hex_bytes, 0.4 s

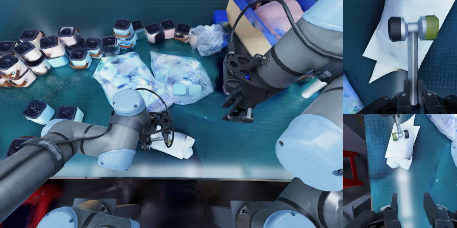R 156 440 226, -26 97 0, 10 2 99, 36. L -95 674 218, 5 100 1, 10 0 -100, 13. Camera 747, 0 90 44, 100 0 0

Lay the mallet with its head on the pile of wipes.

8008008008008008009558047F9996800800800FFE
